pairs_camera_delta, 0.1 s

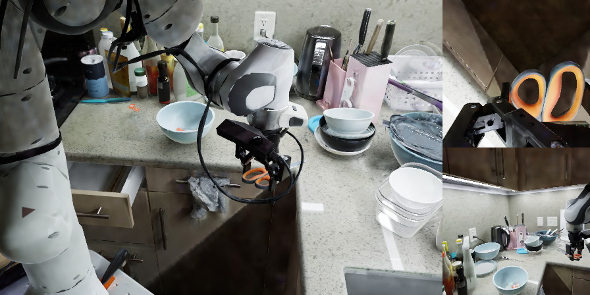R 91 82 980, -5 84 54, -73 -40 55, 72. Camera 766, 0 -80 -60

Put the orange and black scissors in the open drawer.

position x=-39 y=-8 z=+0 rotation rx=-1.6 ry=-4.7 rz=-3.6 grip=-40
